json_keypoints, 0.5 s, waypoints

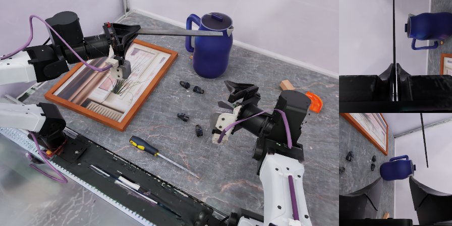R 256 -125 223, 28 95 -13, 38 1 92, 57. L 290 159 296, 77 -64 -2, -2 1 -100, 5. Camera -205 -227 716, 54 31 -78, 50 -87 0
{"right": {"points": [221.7, -238.9, 237.6, 240.9, -125.1, 186.9, 270.4, -124.5, 258.2]}, "left": {"points": [197.8, 236.2, 298.7, 289.5, 159.2, 283.6, 290.0, 159.0, 308.8]}}

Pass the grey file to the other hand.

{"right": {"points": [229.6, -240.2, 258.8, 251.4, -122.7, 218.1, 256.7, -122.7, 296.1]}, "left": {"points": [229.9, 219.4, 269.1, 289.7, 115.2, 260.0, 289.9, 115.6, 280.0]}}
